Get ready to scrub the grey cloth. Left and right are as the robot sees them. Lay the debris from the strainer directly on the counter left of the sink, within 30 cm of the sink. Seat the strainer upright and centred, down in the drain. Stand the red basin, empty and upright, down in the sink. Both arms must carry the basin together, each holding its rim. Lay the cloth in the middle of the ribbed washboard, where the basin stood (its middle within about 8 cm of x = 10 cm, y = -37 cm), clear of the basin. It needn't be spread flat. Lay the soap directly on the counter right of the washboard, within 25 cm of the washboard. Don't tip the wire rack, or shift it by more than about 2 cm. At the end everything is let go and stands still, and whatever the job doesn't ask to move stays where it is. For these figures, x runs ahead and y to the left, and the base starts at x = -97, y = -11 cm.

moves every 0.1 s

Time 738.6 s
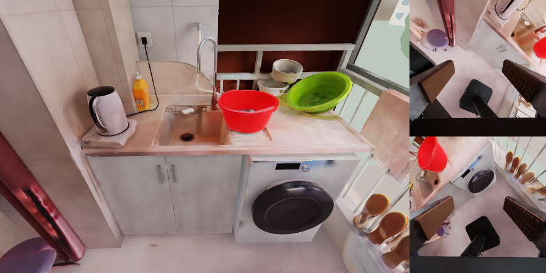C535 R626565308499584555579535449076 L367566307501584554580467550075 E500536

L500500501
L500500502500499500500
L501501505499497500500
L502502508498496500500
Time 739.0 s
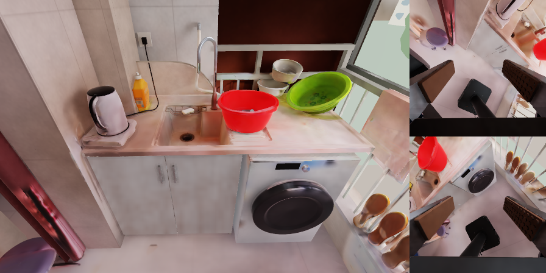C535 R626565308499584555579535449076 L367566309502585553579466552075 E500536

L501503510498496500500
L501505513498495499500
L502507515497493499500
L502510517496493499500
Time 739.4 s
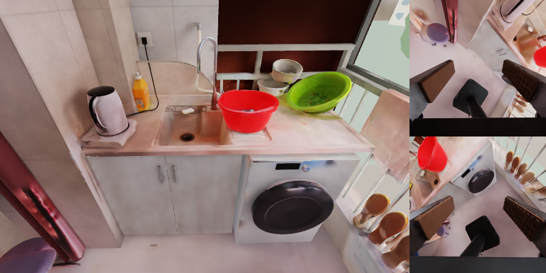C535 R626565308499584555579535449076 L369568316500586550572465560075 E500536

L501512519497493499500
L500516519496492499500
L500519520496492499500
L499524520496491500500
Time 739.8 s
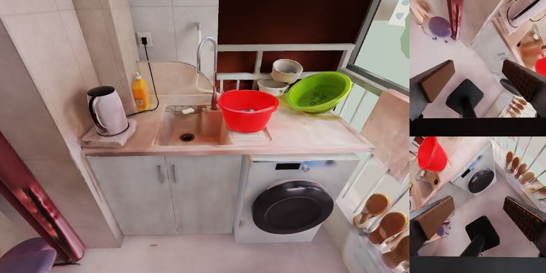C535 R626565308499584555579535449076 L369574324497588547564465569075 E500536

L498528519495491500500
L497532518495492499500
L496536516495492499500
L496539513495492499500
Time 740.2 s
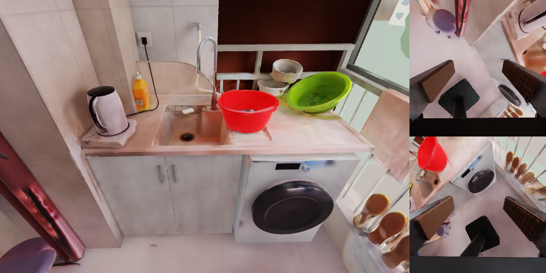C535 R626565308499584555579535449076 L368589335493591541551468580075 E500536

L495542510495492500500
L494544506495492499500
L494546503495493499500
L493547498495493499500
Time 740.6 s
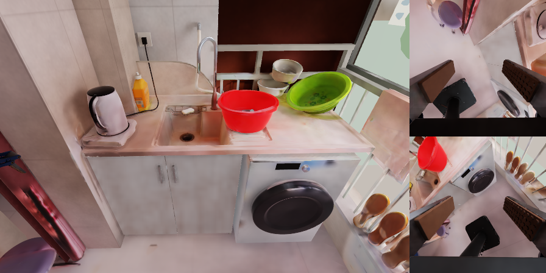C535 R626565308499584555579535449076 L365607339491593535539471588075 E500536

L494546495495494498500
L493545491495494499500
L494544488495493499500
L495541485495494498500
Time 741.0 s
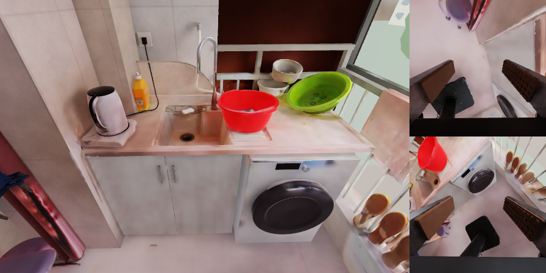C535 R626565308499584555579535449076 L362626336490595529528475593075 E500536

L495537484495495498500
L495533484496496498500
L497529484497496499500
L497525484497496499500
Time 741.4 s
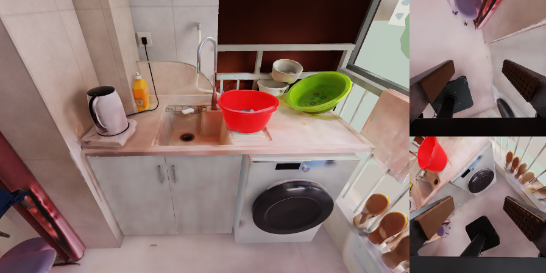C535 R626565308499584555579535449076 L359639331490597524519478596075 E500536

L499519487497498499500
L499514489
L501508494499500499500
L502503496
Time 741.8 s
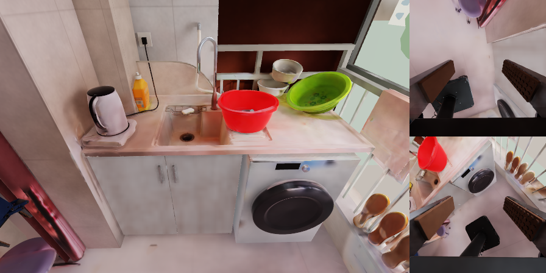C535 R626565308499584555579535449076 L359643327491597522517480596075 E500536

L502501498
L502501499
L502501499
L503500499
L503500499
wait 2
B505500495
B510499491
B514499488
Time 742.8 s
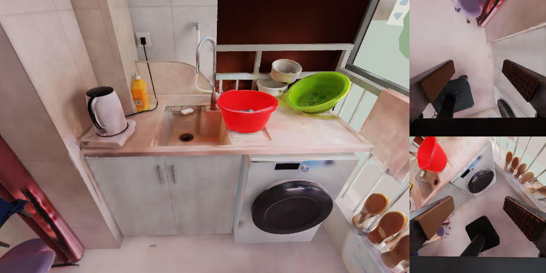C535 R626565308499584555578535449076 L359644328491597522517480596075 E500536

B517499487
B518498486
B519498486
B519497485
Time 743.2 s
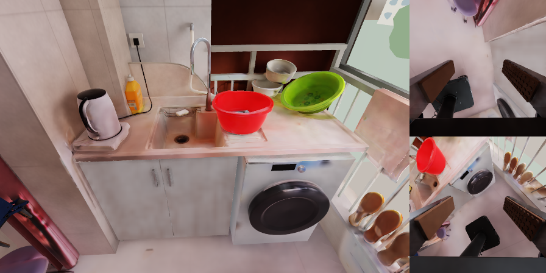C535 R626565309500584555578535447076 L359644333492597522519480596075 E500536

B519497485
B519497485
B519498485
B519498485
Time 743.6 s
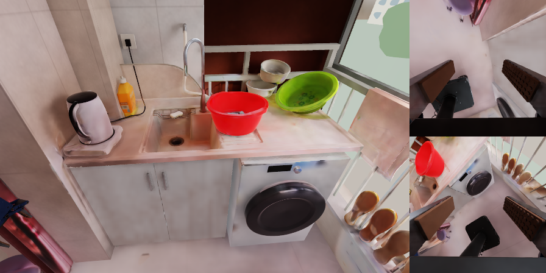C535 R626562310499584555578535449076 L359641330491597522518480596075 E500536

B519498485
B519497485
B519497485
B518497486
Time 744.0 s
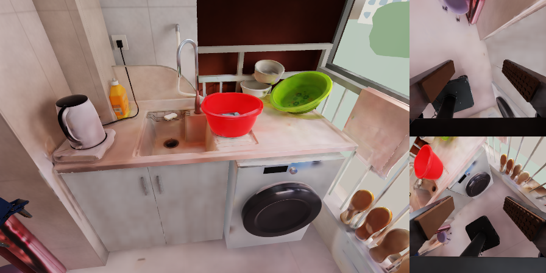C535 R625565309499584555578535448076 L358643332491597522519480596075 E500536

B518498486
B518498485
B519498485
B519497485
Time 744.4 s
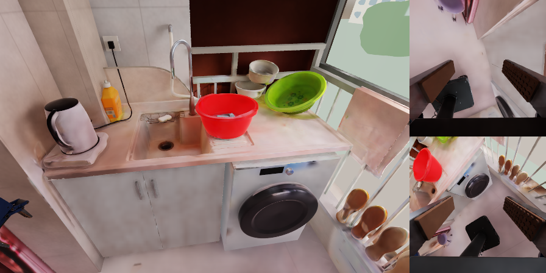C536 R628565310499584555578535448076 L361644331491597522518480596075 E500536

B519497485
B519497486
B519498486
B519498486
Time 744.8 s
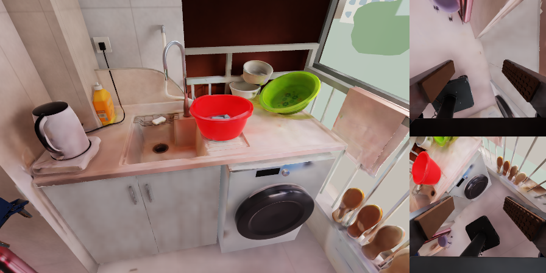C535 R624563307499584555578535448076 L358642330491597522518480596075 E500536

B519498485
B519498485
B519497485
B519497485
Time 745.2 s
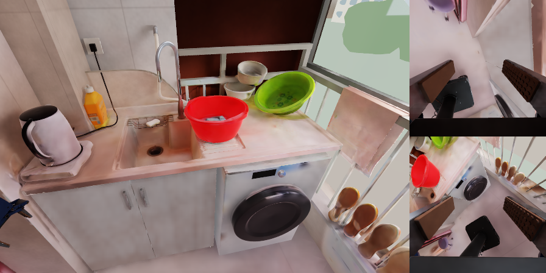C535 R627564309499584555578535448076 L360643331491597522518480596075 E500536

B519497485
B519498485
B519498485
B519498485
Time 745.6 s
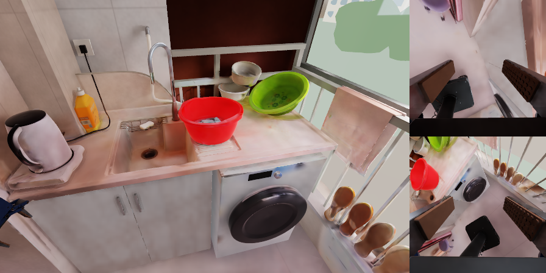C537 R626568308499584555578535449076 L359647328491597522517480596075 E500536

B519498486
B519498486
B519497486
B518497485
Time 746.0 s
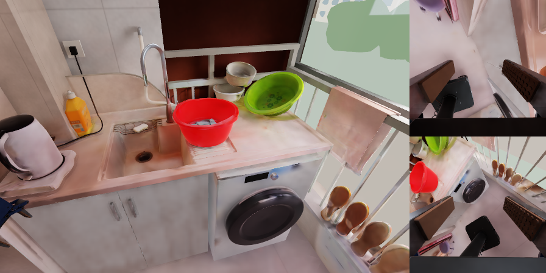C536 R623567311499584555578535449076 L356646331491597522518480596075 E500536

B519497485
B519498485
B519498485
B519498485
